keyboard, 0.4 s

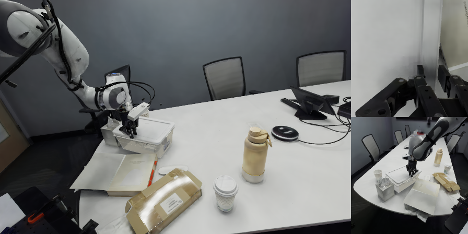R -296 505 791, 0 100 7, -45 6 -89, 25. Camera 653, -6 47 88, 99 12 0

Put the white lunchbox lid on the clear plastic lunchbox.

> d2 f16 s1 i1 q1 x25
